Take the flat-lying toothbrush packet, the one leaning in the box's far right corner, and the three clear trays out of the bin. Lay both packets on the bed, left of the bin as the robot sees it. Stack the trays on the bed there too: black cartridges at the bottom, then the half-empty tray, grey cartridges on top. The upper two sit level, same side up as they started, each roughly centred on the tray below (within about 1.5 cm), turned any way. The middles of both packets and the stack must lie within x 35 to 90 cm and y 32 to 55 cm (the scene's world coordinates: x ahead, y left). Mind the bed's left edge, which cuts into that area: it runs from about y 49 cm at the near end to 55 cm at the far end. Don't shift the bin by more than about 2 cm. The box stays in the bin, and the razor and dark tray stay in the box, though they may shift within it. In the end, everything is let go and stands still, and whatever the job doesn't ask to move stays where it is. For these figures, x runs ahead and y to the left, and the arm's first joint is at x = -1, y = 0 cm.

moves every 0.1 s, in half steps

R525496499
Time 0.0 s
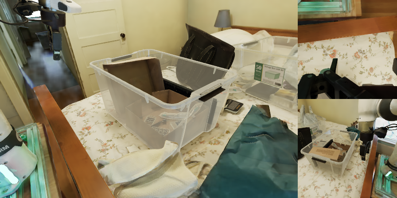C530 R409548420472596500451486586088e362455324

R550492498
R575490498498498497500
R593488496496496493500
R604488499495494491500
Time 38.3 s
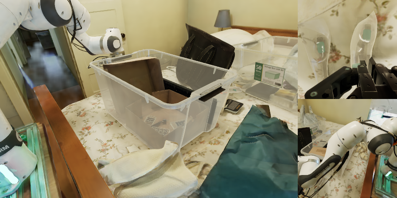C530 R454627511508599489584500555009e410508418

R500500496
hold
hold
hold
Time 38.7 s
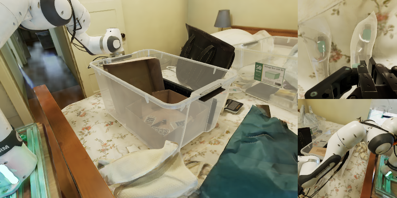C530 R454627510508599488584500555009e410508418

R500498500500500500533
R500498500500500500533
R500498500500500500531
R502500499500500500522
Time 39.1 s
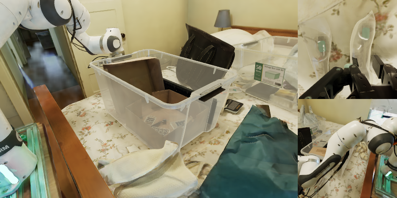C530 R454627510508599489584500555035e410507418

R502502499500500500512
hold
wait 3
R498472492
R495444484
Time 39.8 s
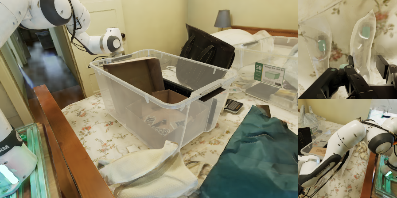C530 R454626510507599489584500554042e410506418

R497414483
R499396482
R502388483497494499500
R505388481497488499500
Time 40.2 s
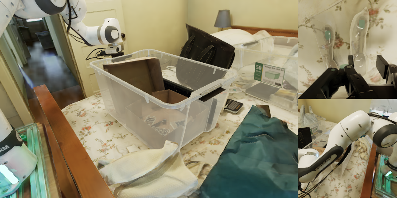C530 R454612510507599490584499554042e409497415

R514374480497478499521
R523360480497470499521
R529346478497466499517
R532338479497464499508
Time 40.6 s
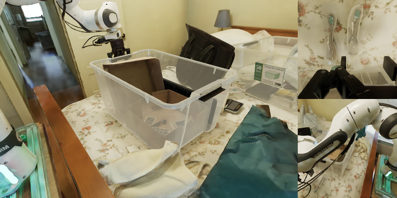C530 R457592509509599491577499564063e408487409

R536338474497464499500
R541342471496464500500
R553352460496464500500
R562360452497464499500
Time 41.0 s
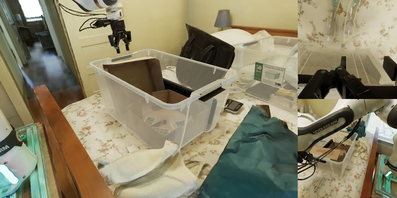C530 R463567504510599492566500575063e408477402

R578380435497462499500
R591396421497462499500
R586428417497466499500
R577456418497470499500
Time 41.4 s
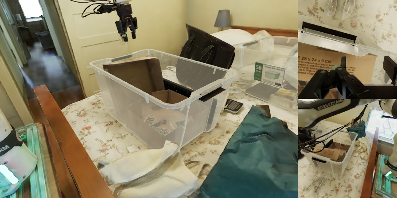C530 R476551494511599494554499584063e410470394

R565474422497472499500
R560492425497472499500
R561504429499472498500
R563510430501472497500
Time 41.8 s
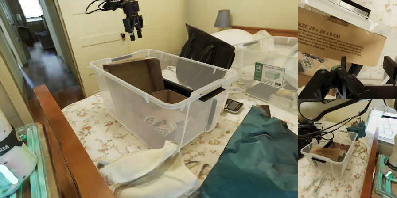C530 R484549483510599493546502589063e412466388

R565522429502472496500
R564528427502472496500
R561532427502472496500
R560538428501472495500
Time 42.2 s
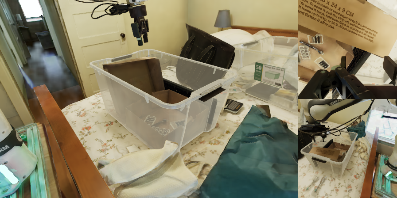C530 R494553471510599494534502594063e413463382

R556542430501472495500
R554546431501474495500
R553550432502474496500
R553552432502474496500
